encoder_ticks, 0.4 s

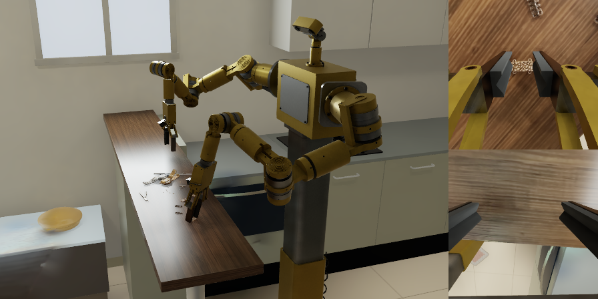R joints -47 41 85 -101 58 134 27, 433 -454 44, 2 1 -100, 5 -100 -1, 91. L joints 15 71 -23 -82 -66 91 -21, 515 178 16, 17 -22 -96, -78 -62 0, 25. Camera 946 1674 835, -33 -88 -34, -94 35 0
1510,2513,3017,904,2709,3573,2356,91,2221,2861,1784,1120,1295,3089,1813,25

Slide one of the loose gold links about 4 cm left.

1510,2513,3017,904,2709,3573,2356,91,2207,2860,1780,1114,1283,3103,1807,20
